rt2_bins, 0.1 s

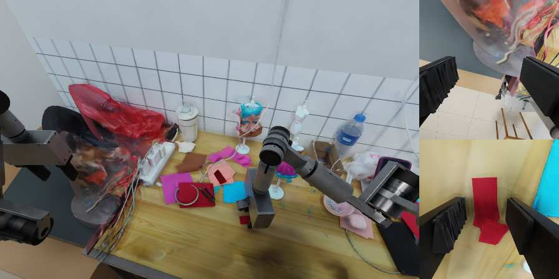R 427 -135 22, 0 0 -100, 100 4 0, 46. L 482 440 170, 8 0 -100, 1 -100 0, 72. Base. Camera 128 2 648, 73 0 -69, 0 -100 1

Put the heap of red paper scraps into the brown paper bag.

0 128 128 127 128 128 128 96 128 128 128 128 128 128 0 128 128 128
